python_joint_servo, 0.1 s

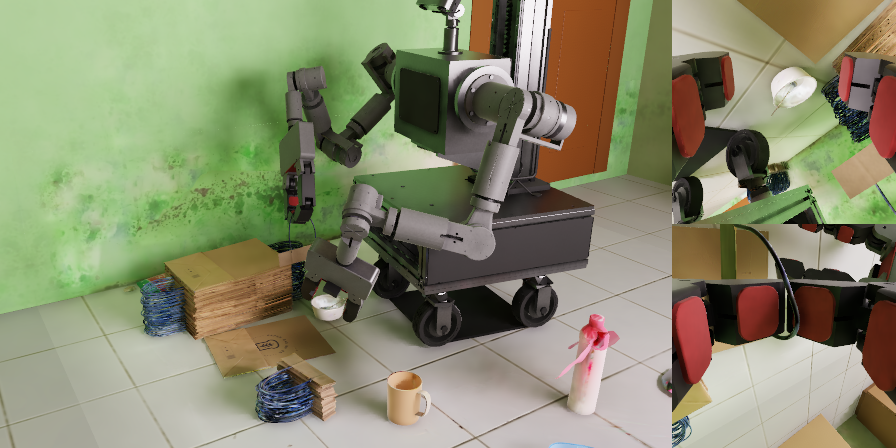R joints 142 -100 63 96 45 -111 54, 422 -43 333, 13 57 -81, -11 82 56, 1. L joints -109 -85 116 -88 -53 88 -76, 383 92 148, -10 -67 -74, 71 -57 42, 106. Camera 933 1683 994, -32 -89 -34, -94 34 0
right.servo_j([2.473, -1.747, 1.101, 1.680, 0.788, -1.943, 0.949])
right.gripper.move(0.001)
left.servo_j([-1.901, -1.479, 2.029, -1.535, -0.927, 1.530, -1.323])
left.gripper.move(0.106)

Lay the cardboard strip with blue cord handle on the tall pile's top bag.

right.gripper.move(0.000)
left.servo_j([-1.927, -1.468, 2.079, -1.569, -0.839, 1.569, -1.551])
